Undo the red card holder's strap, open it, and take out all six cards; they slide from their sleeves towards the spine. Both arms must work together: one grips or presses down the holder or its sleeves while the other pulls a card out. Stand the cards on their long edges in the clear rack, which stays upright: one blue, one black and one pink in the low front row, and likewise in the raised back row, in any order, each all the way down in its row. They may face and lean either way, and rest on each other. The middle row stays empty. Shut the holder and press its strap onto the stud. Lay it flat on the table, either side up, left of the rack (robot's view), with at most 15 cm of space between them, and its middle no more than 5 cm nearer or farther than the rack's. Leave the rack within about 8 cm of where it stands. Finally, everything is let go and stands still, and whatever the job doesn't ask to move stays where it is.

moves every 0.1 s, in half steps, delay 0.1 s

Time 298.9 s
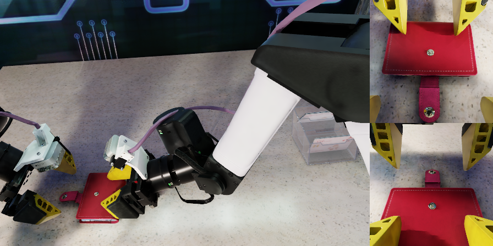C541 R459615337408539501501499600060 L441614338570572499500499400094

R521526487490498493500 L498490500
R519526487490498493500 L498490502
R519526487490498493500 L498490502
R517526487491498491500 L498490502
R515526487493498492500 L498492502
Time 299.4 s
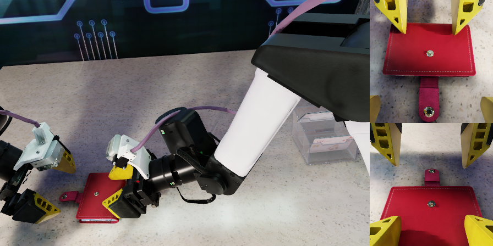C541 R460616338408539500501500600060 L441613338570572499500498400094

R513524489495498492500 L498494502
R513524489495498492500 L498496502
R511524489495498492500
R511524491495500492500
R509522491495500492500
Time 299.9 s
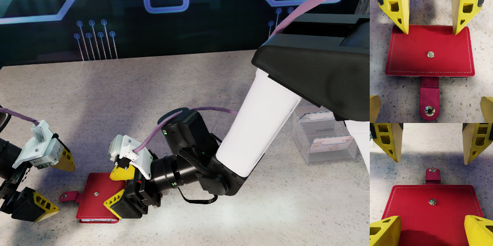C541 R460616337408538500500500600060 L441612338570572499500499400094

R509520491495500492500
R508520493495500492500
R508520493495500492500
R508520493495500492500
R508520493495500492500
R508518493495500492500
R506518494494500494500
R506518494494500494500
R506518494495500492500
R508520493495500492500
R508520495495500492500
R508520495495500492500 L496506502502502500500
R508520495495500492500 L494512504504504500500
R508520493495500492500 L492522505504504500500
R508520493495500492500 L492530505504506500500
R508520493495500492500 L494534502502506500460
